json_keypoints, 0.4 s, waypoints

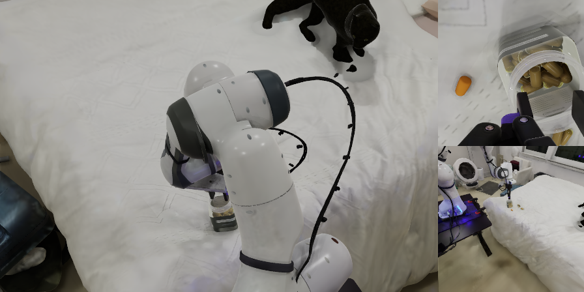R 534 -107 122, 0 -21 -98, 66 73 -15, 35. Camera -607 420 1454, 67 -31 -68, -42 -91 0
{"arm": {"points": [533.6, -81.5, 239.5, 515.9, -126.8, 126.3, 552.4, -86.3, 117.9]}}

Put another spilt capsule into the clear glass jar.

{"arm": {"points": [533.2, -79.4, 238.8, 516.4, -122.6, 124.8, 553.3, -82.2, 117.3]}}
